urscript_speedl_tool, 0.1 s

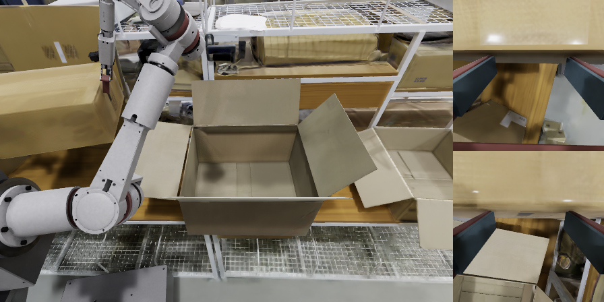R -451 416 782, -37 93 3, -18 -11 98, 74. L -929 416 694, 33 93 16, 19 10 -98, 73. Base. Head 18 45. Camera 981, -2 70 71, 100 3 0

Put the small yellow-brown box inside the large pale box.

speedl(in_tool([-0.019, -0.002, -0.049, 0.00, 0.00, 0.00]), a=5) # right
rq_move(17) # right
speedl(in_tool([0.048, 0.003, -0.024, 0.00, 0.00, 0.00]), a=5) # left
rq_move(17) # left
set_base([0.000, 0.000, 0.00])
set_head([0.00, 0.00])
